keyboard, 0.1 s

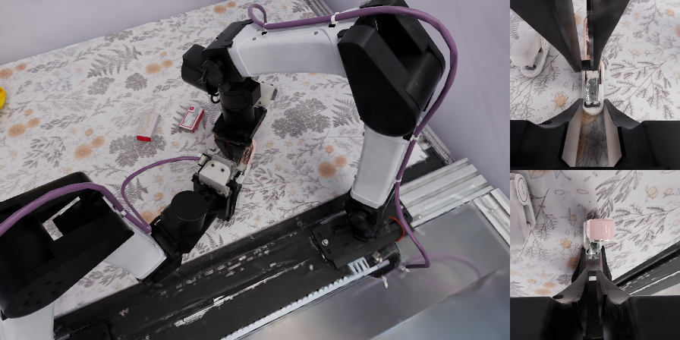R -40 616 361, 5 100 -2, 90 -6 -43, 11. L -49 672 330, 47 26 85, 88 0 -48, 27. Camera 690, 0 88 47, 100 0 0

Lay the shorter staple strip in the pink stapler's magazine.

R> d3 f5 s2 x7 L> x15
